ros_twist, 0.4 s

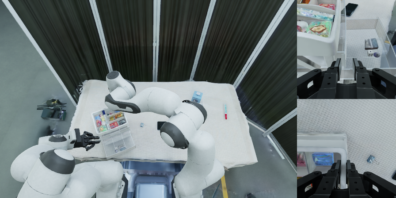R 450 195 241, 0 0 -100, 40 -91 0, 8. L 238 346 168, 31 -75 -58, -92 -39 1, 20. Camera -161 -24 1243, 56 3 -83, 3 -100 -2

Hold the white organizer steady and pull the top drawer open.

right_twist: {linear: {x: 0.000, y: 0.000, z: 0.000}, angular: {x: 0.00, y: -0.01, z: 0.00}}
right_gripper: {position: 0.000}
left_twist: {linear: {x: -0.001, y: -0.001, z: 0.000}, angular: {x: 0.01, y: 0.00, z: 0.00}}
left_gripper: {position: 0.020}
